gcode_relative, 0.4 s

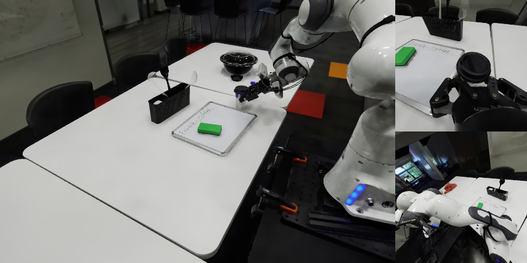R 480 -554 56, 80 17 -58, 20 -98 -2, 64. Camera 182 573 663, 36 -73 -59, -90 -44 -1

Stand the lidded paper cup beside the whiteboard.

G91 G1 X0.2 Y0.1 Z-1.1 A0.1 B-0.3 C0.3 S87.4
